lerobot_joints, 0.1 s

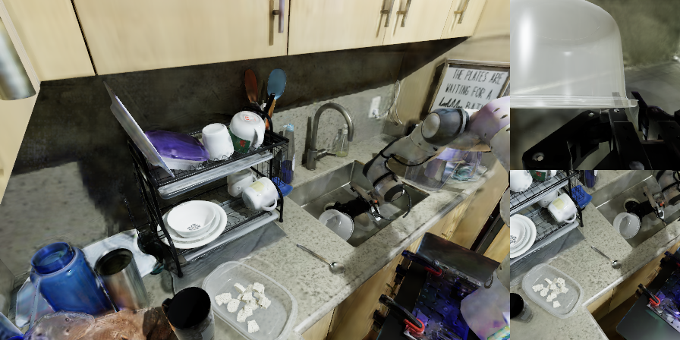R joints -54 73 7 -87 63 108 23, 515 -225 -99, 52 79 -32, 83 -56 -2, 11. Camera 212 598 659, 57 -64 -52, -75 -66 -1
{"j1.pos": -53.9, "j2.pos": 72.6, "j3.pos": 7.4, "j4.pos": -86.8, "j5.pos": 63.4, "j6.pos": 107.8, "j7.pos": 22.6, "grip.pos": 13}

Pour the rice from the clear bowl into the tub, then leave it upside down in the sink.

{"j1.pos": -54.0, "j2.pos": 73.3, "j3.pos": 7.3, "j4.pos": -86.5, "j5.pos": 63.8, "j6.pos": 109.0, "j7.pos": 21.2, "grip.pos": 0}
